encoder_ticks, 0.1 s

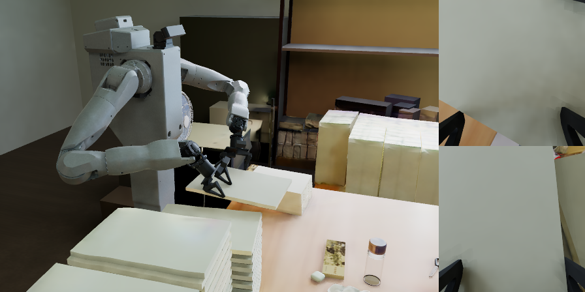R joints 11 -55 12 126 -86 -34 -44, 486 -289 384, 69 11 -72, -1 -99 -15, 90. L joints 63 42 -90 -113 83 40 -11, 463 -84 384, 15 -63 -76, -88 -43 18, 90. Camera 935 -1673 1098, -31 89 -34, 95 32 0
2170,1421,2188,3486,1073,1658,1548,90,2764,2524,1023,765,2988,2505,1927,90

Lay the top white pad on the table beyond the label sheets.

2124,1467,2224,3500,1051,1643,1564,89,2774,2528,1034,750,2975,2479,1996,89
